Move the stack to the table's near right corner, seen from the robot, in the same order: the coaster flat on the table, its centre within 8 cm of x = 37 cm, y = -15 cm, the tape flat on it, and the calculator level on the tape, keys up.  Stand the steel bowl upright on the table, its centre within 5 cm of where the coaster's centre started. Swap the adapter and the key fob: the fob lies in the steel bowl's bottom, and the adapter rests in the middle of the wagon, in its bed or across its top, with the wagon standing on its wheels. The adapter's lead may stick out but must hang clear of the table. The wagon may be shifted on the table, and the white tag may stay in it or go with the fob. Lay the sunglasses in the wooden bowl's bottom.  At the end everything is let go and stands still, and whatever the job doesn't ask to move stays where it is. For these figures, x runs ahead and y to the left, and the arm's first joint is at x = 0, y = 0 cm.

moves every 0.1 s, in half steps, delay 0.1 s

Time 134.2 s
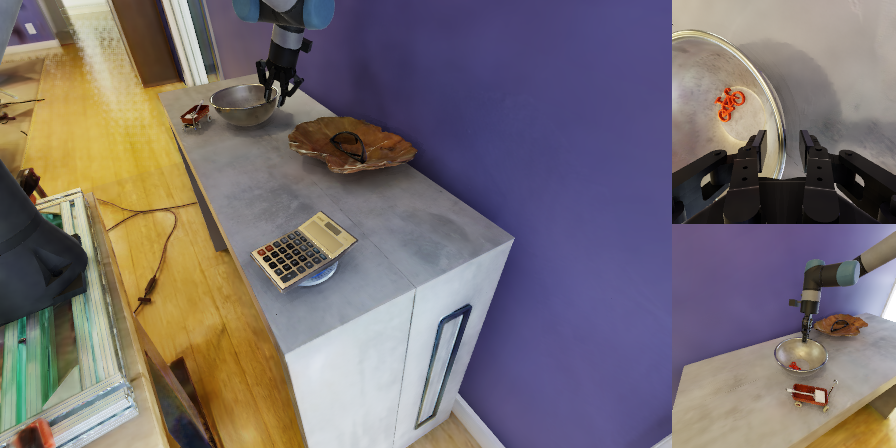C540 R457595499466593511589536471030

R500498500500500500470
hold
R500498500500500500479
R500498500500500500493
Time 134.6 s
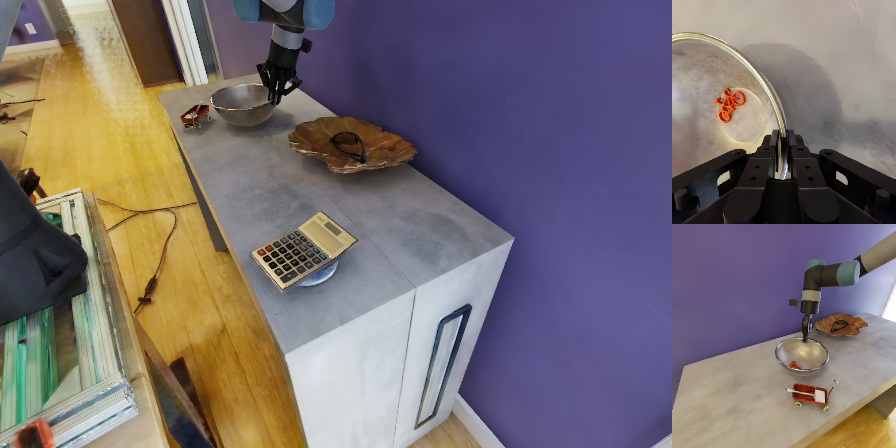C540 R457595499465593511589536471007

R502498500500500500494
R502498500500500500494
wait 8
R500482500
R500464500
R498452486
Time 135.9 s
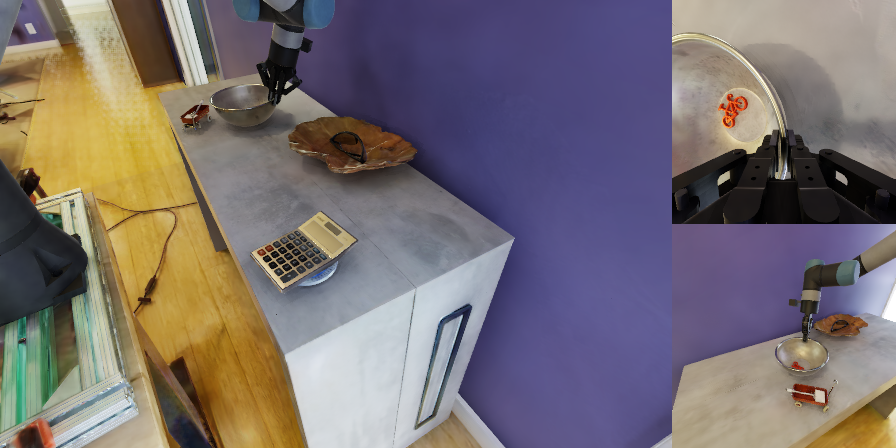C540 R457594499465593511589536471007

R495446472
R488458438
R480472407
R475486379
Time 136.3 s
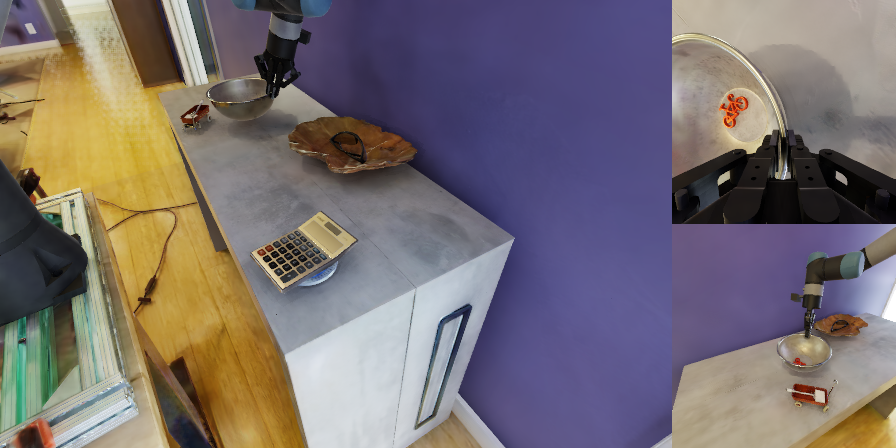C540 R456588494465593511589536471007

R472494363
R470498355
R468500351
R468502349
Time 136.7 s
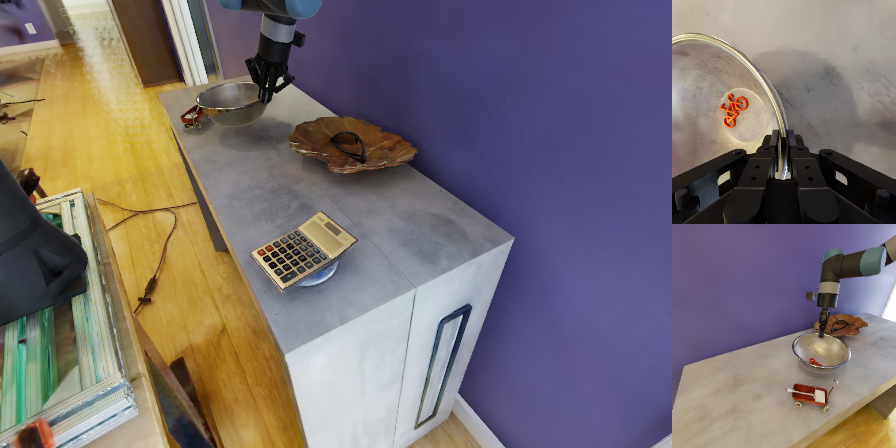C540 R453587478465593511589536471007

R466502347
R466502347
R466502347
R468502351
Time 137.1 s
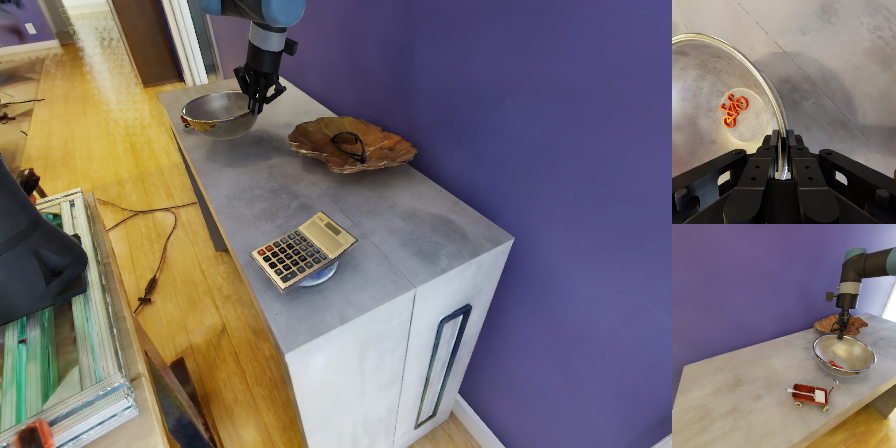C540 R449587460465593511589536471007

R468502355
R473514381
R479524405
R484538438
